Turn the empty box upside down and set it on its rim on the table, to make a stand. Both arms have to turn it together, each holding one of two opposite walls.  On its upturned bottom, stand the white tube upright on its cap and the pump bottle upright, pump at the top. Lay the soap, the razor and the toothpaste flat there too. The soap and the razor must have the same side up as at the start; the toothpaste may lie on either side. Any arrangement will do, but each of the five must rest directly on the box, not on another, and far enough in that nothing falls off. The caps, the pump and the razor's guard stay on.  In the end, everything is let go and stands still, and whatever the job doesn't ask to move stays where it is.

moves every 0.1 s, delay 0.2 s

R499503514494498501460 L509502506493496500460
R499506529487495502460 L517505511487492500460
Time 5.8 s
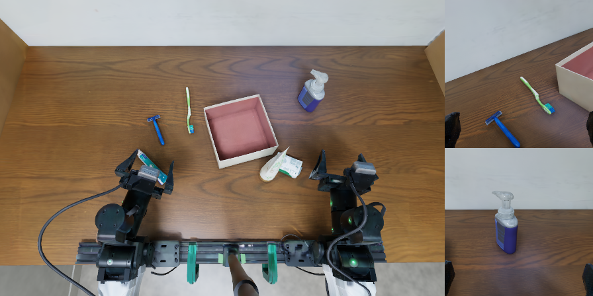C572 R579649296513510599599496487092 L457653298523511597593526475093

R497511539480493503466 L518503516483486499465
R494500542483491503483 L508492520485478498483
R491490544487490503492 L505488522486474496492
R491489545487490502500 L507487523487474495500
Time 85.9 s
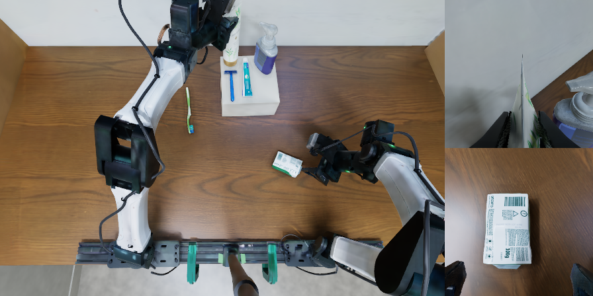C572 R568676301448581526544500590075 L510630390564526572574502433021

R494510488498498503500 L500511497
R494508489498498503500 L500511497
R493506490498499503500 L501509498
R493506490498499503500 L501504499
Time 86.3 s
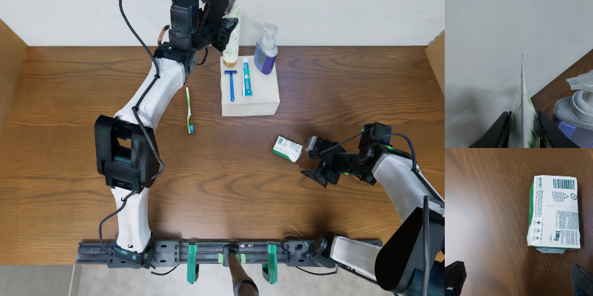C572 R568678300447581524542500591075 L510631389564527572574502433021

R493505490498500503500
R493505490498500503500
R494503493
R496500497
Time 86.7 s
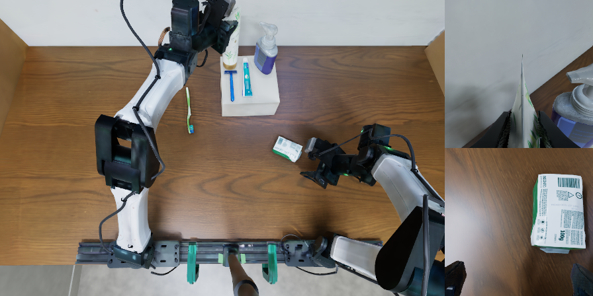C572 R567679299447581523542502591075 L510633389564528572574501433021

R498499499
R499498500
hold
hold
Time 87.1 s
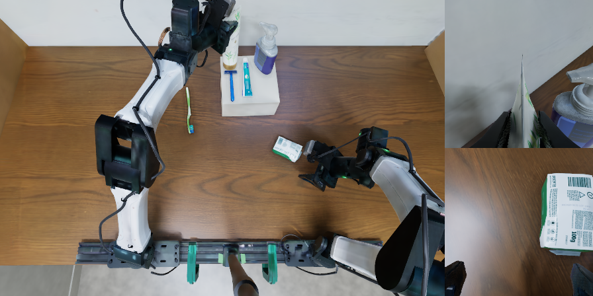C572 R566680298445581522542504591075 L510633389564528572574501433021

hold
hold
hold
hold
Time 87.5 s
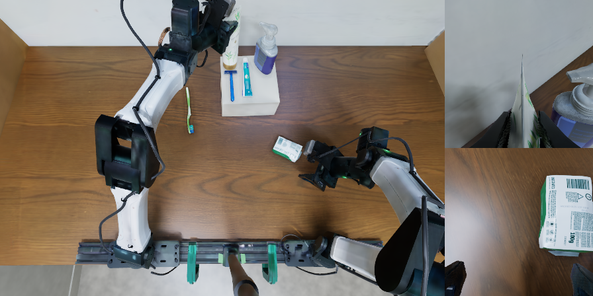C572 R566680298445580523542503591075 L510633389564528572574501433021

R500500509 L500500500500499500534
R500500518 L500500500500499500534
R501500525 L494502495499499500519
R502499531 L488512492496499501500
R502498532 L481516483495500501500
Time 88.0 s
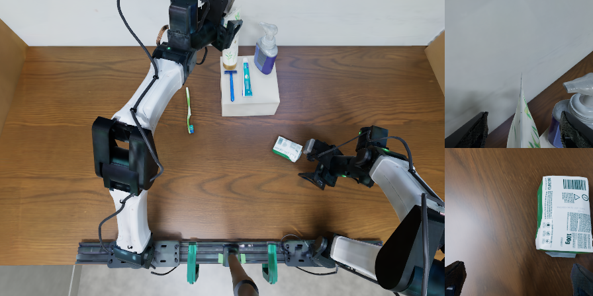C572 R566680300445580523542503591075 L509628388564524573575503433054

R501499531501501499500 L474511477495500501500
R501499524 L478507481496500501500
R497505519 L479503479
R494511518 L480507475497502501500
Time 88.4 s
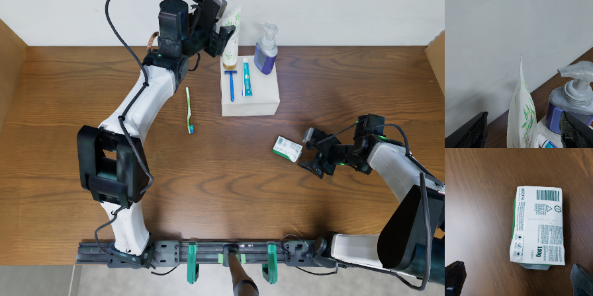C572 R566680308445580524542502591075 L503627382563526574576502435054

R493512514 L483513479496503501500
R492515510497502500500 L477511483496503500500
R491517510497502499500 L472511485496503500500
R492518505496502499500 L476513488496503501500
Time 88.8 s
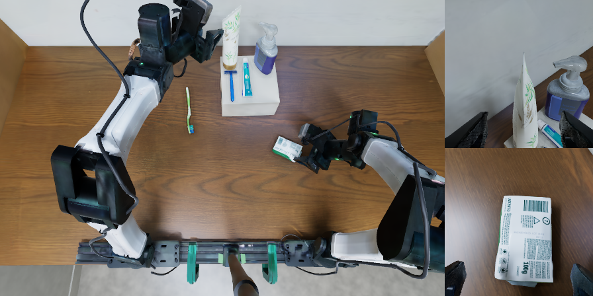C572 R564682312445579526543500590075 L496622374562525574576503435054

R491521500494501499500 L475512493496503501500
R491522500495501499500 L476515496495503501500
R491522500495501499500 L474518499494503500500
R494518498495501499500 L483520500494503500500
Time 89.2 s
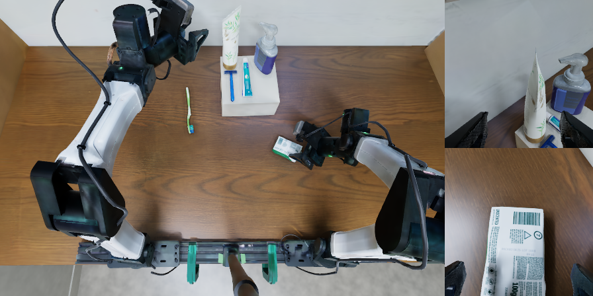C572 R561685316445579528543498590075 L486619371562523575576505436054

R496516498495501499500 L488519499494504500500
R496515499496501499500 L490517499494504500500
R496516498496501499500 L488515499495503500500
R496515497495501499500 L488512501496503500500
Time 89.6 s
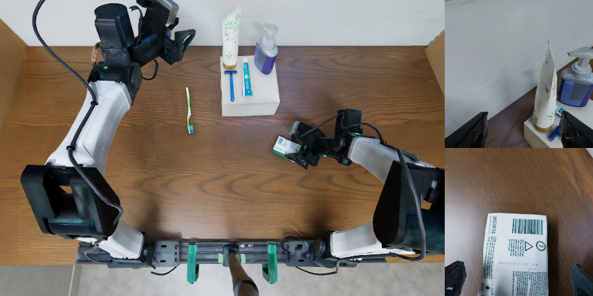C572 R559688317445579528544499590075 L479619371562525575576504436054

R497515497495500498500 L491511501496503500500
R497514498496500498500 L493510501496503500500
R497513499497500498500 L493507502497502499500
R497513498497500498500 L493505502498502499500
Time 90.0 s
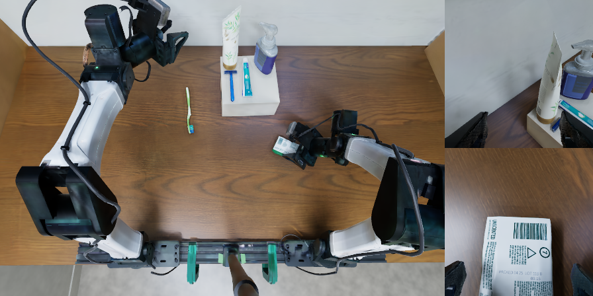C572 R558690317445579527544500590075 L474621370562526574576503435054

R497513497496500498500 L493505502498502499500
R499513497496500498500 L496505502498502499500
R500511497496500499500 L499505502497503499500
R500510497496500499500 L501506503497503500500
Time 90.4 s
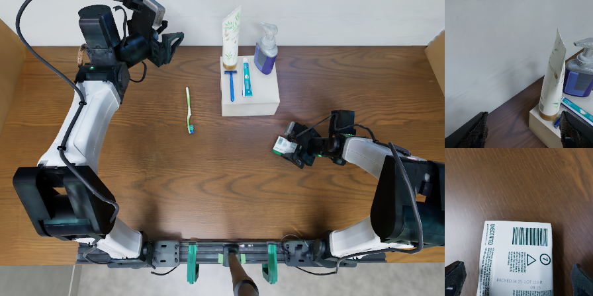C572 R557691317445579527544500590075 L472621370562526574576503435054

R500509497497500498500 L501505503498502500500
R500509498497500498500 L500505504
R500507498 L500506504
R500505499 L500506504
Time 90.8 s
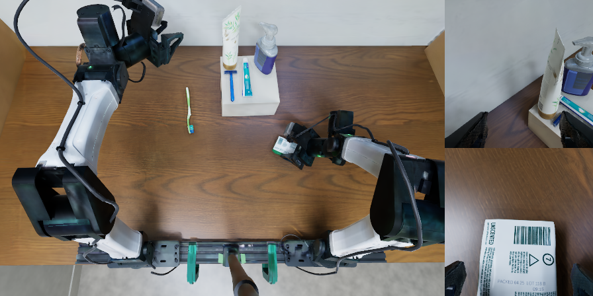C572 R557692317445579526544501590075 L472621369563527573576503435054

L500508504
L500511504497501499500
L500512504497500499500
L499511503497500500500
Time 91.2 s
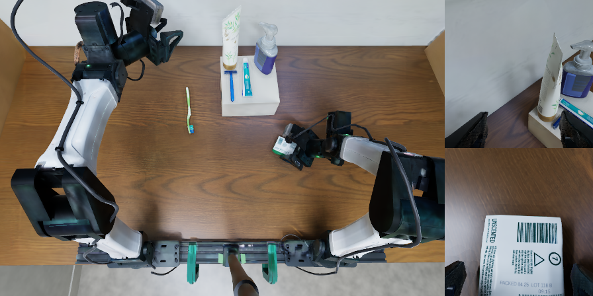C572 R557694316446581524544502590075 L472619369563526573575503434054

L499506502
L500502501
hold
hold
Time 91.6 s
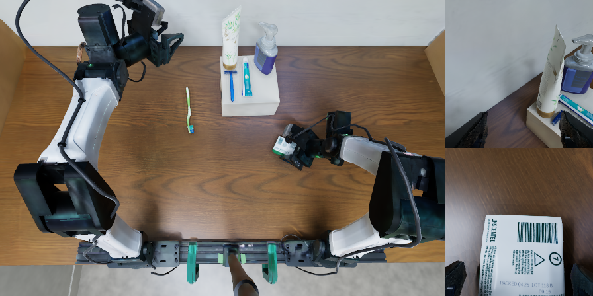C572 R557694316446581524544502590075 L472622370564528572575501433054

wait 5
R500499501500500501468
R500499501500500501468
R500499501500500500485
R500499501500500500491
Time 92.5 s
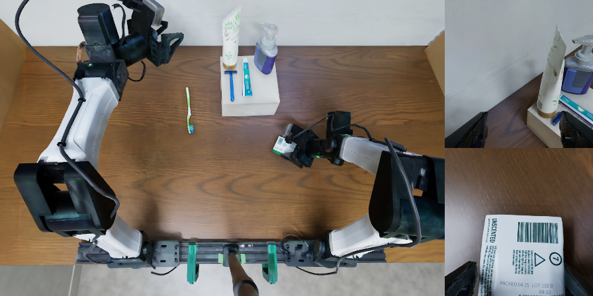C572 R557694316446581524544502590056 L472622370564528572575501433054

R501499501500500500491
R500499501500500500491
R500489501
R500479501
R501459504502505500490
R501440509505510500490
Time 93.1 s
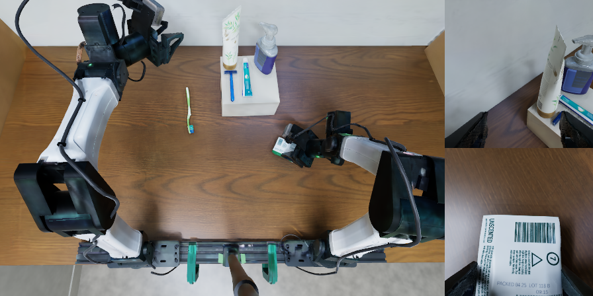C572 R557694315446581522544505590053 L472622370564528572575501433054

R499431520508518499490
R497435524507523499490
R494447528503527500490
R493454531500529501490
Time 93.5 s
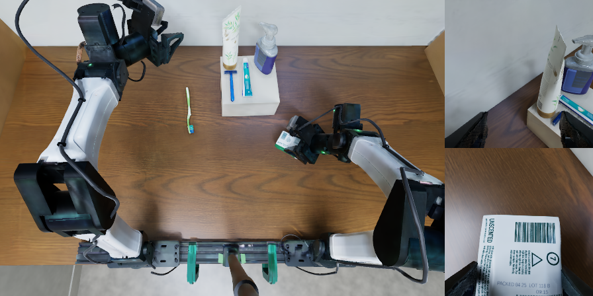C572 R556679317449581529552503585053 L472622370564528572575501433054

R493461537500530501490
R493464540501530500490
R497472532502525500490
R497477535501525500490
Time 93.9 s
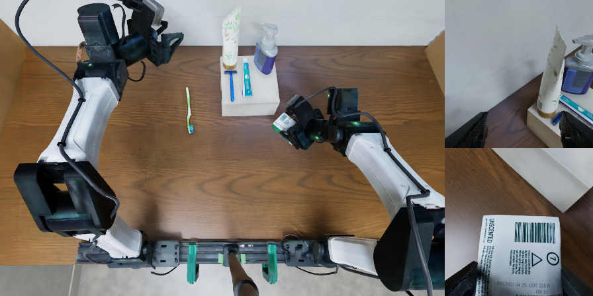C572 R552667325457581540571503570053 L472622370564528572575501433054

R497482537500526500490
R497484533501522500490
R497484535502523499490
R496484540502525499490
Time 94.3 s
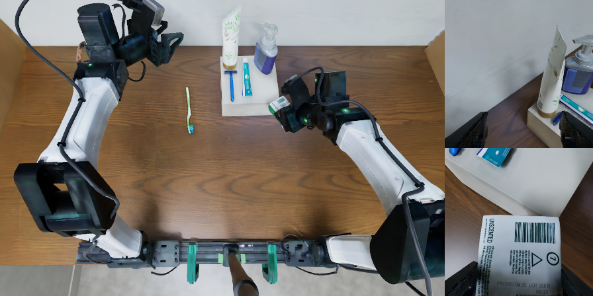C572 R548661335467581548585503553053 L472622370564528572575501434054

R497486535503521499490
R498488533503522499490
R499489533503522499490
R497489535503522499490
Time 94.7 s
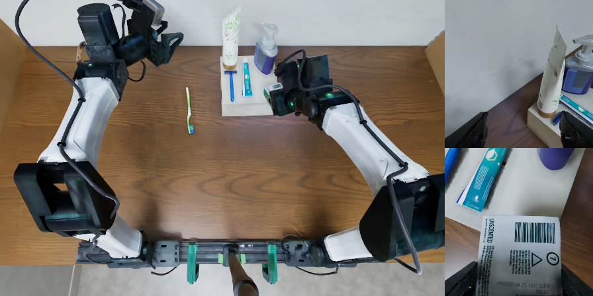C572 R544659345476581553593504537053 L472622370564528572575501434054

R501490523503516499490
R503492520503514499490
R503492519503512498490
R500492520504511498490
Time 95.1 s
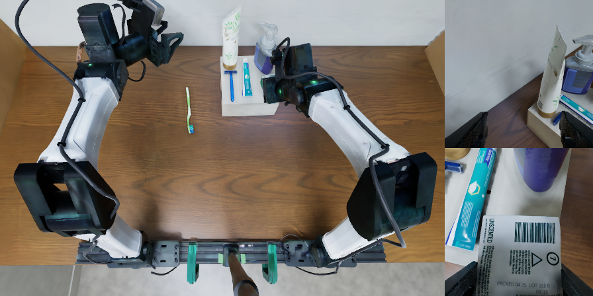C572 R541659353485582555598504521053 L472622370564528572575501434054

R500493517504510498490
R502492515504509499490
R502492514503508499490
R502492513503508499490
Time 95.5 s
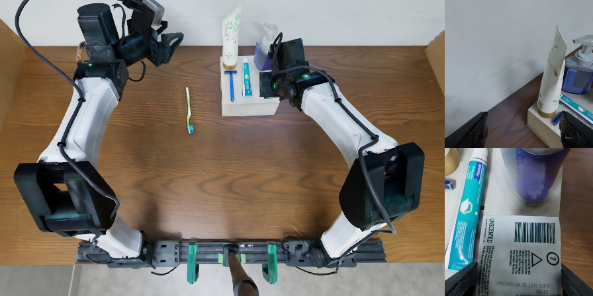C572 R540660358490582557599503513053 L472622370564528572575501434054

R501492513503507498490
R501492512504507498490
R502491510504505498490
R503490508504504498490
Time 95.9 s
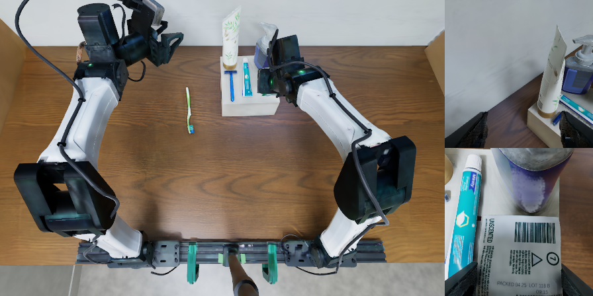C572 R539660360493582557600503508053 L472622370564528572575501434054

R504489507504503498490
R504489506504503498490
R503490506503503498490
R503490506503502498490
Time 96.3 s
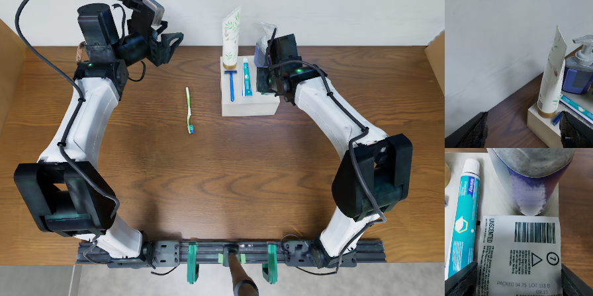C572 R539660361494582557600503506053 L472622370564528572575501434054

R503491505503502499490
R502496502
R502497501
R501497501
